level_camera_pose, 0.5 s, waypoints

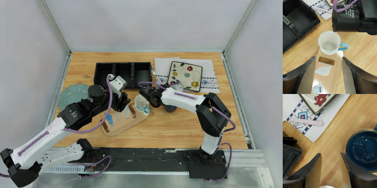R 122 844 487, 46 58 67, 61 34 -72, 29. L -80 672 377, 65 39 65, 71 0 -71, 44. Camera 952, -1 86 50, 100 1 0
R530711372546558567561534428029 L480668344565539565571500429044

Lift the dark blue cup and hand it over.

R532711371550558565562529427030 L481667344567537564569500428045
